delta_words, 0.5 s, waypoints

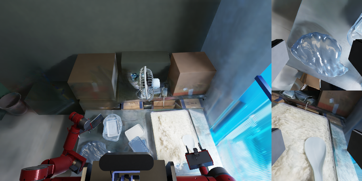R 406 1057 345, 0 39 92, 95 -30 13, 78. L -401 1069 450, -5 100 2, 87 3 49, 78. Camera 1274, 0 77 63, 100 0 0

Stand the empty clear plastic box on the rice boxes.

L right 85 down 32 away 8 tipaway 5 ccw 32
